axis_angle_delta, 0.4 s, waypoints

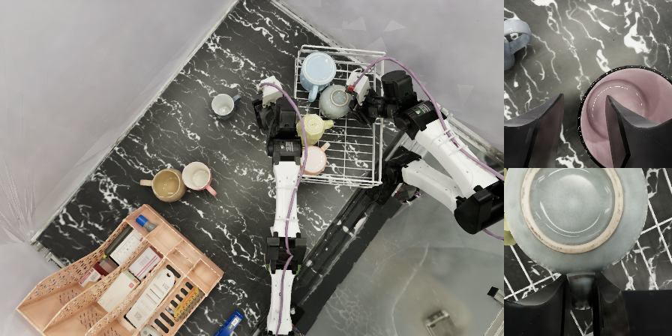R 233 -361 87, 66 10 -75, 16 -99 1, 17. L 443 -206 75, 70 -40 -59, -49 -87 0, 37. Camera 278 68 1057, 9 -10 -99, -78 -62 0

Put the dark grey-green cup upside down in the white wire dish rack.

right position: -0.3 0.0 0.7; rotation: 0.54 0.59 0.60 0.6; gripper: 4.4
left position: -0.5 0.5 0.3; rotation: 0.77 0.63 -0.01 1.5; gripper: 0.0
